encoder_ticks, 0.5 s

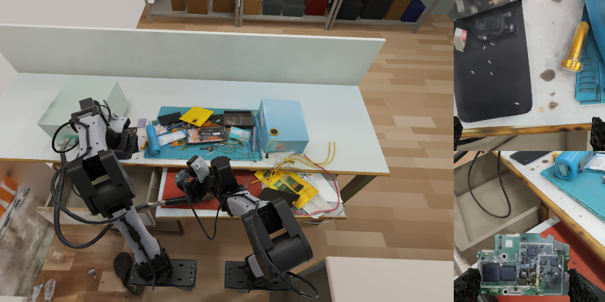R joints 27 86 30 23 -38 -5, 282 102 98, 33 84 -44, 85 -47 -25, 66. L joints 30 118 101 -62 11 31, 398 343 107, 26 -6 -96, -5 -100 5, 93. Camera -85 -36 874, 54 0 -84, 3 -100 2
2350,3028,2393,2309,1620,1986,66,2386,3385,3201,1338,2168,2397,93

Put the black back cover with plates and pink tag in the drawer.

2322,3223,2419,2583,1351,1845,49,2358,3466,3345,1209,2072,2317,94
